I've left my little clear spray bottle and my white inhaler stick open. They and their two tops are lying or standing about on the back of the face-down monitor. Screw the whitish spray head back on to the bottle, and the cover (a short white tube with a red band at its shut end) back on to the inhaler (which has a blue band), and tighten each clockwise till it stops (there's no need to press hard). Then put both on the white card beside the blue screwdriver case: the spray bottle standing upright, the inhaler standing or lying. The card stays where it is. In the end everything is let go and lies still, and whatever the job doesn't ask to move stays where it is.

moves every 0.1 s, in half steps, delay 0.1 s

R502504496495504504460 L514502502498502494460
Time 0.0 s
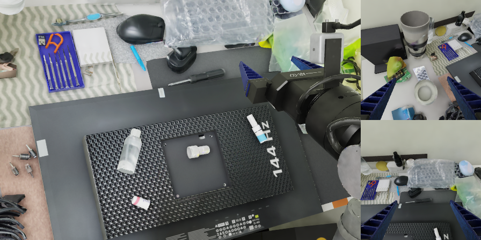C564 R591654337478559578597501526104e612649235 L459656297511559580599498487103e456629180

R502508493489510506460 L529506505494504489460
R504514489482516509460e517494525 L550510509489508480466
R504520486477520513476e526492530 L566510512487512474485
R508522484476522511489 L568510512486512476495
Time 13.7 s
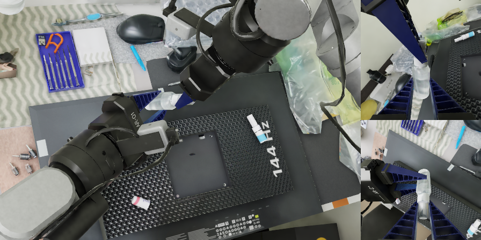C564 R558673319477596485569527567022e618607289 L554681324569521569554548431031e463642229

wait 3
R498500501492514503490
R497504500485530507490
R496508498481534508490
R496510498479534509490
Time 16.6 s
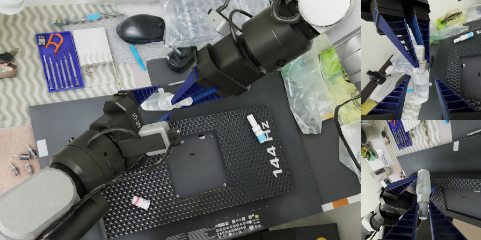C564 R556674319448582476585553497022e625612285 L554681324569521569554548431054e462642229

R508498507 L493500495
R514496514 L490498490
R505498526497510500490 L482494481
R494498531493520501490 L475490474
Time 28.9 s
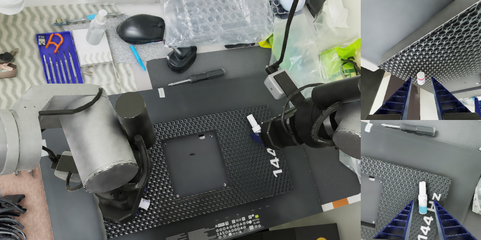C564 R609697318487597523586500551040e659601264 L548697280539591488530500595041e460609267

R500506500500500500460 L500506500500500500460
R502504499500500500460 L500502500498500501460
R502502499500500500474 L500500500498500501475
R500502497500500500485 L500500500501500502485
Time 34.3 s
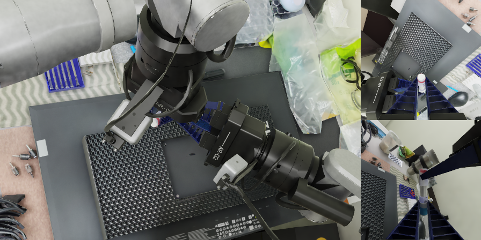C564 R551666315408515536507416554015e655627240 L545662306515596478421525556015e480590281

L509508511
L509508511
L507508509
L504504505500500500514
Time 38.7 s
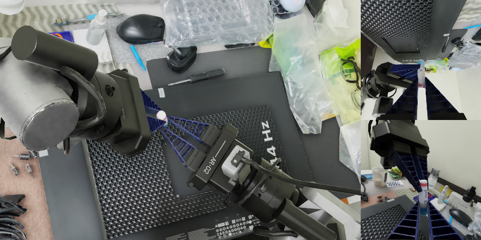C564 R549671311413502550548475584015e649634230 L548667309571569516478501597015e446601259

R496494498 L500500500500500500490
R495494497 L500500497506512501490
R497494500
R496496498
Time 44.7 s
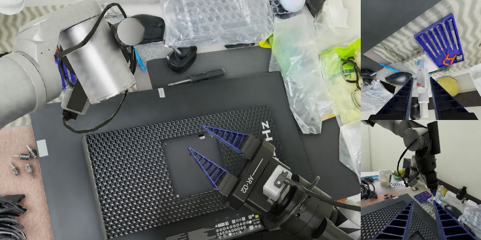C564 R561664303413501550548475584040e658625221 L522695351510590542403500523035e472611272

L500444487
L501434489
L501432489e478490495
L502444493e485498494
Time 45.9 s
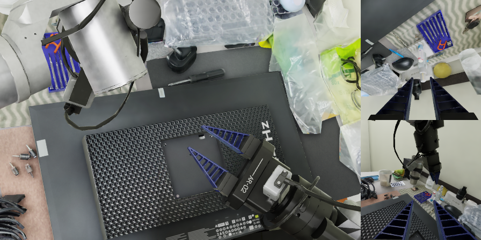C564 R561664303413501550548475584040e658625221 L522677347510590542403500523035e465607272

hold
hold
hold
hold
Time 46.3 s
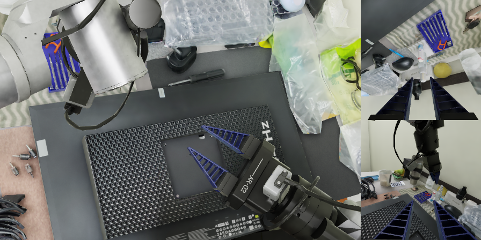C564 R561664303413501550548475584040e658625221 L522677347510590542403500523035e465607272

hold
hold
hold
hold
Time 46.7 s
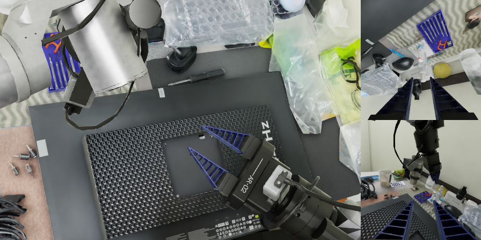C564 R561664303413501550548475584040e658625221 L522677347510590542403500523035e465607272

done
